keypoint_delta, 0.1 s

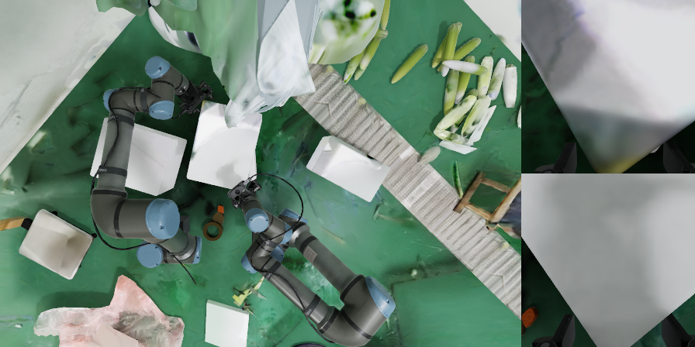R -81 1192 -181, -22 94 26, 76 0 65, 75. L -243 1196 177, 33 90 -28, -72 5 -69, 75. Camera 1565, 0 99 -10, 100 0 0

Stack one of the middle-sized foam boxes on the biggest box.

R499506501498499497505499502 L500505499498501497504500503
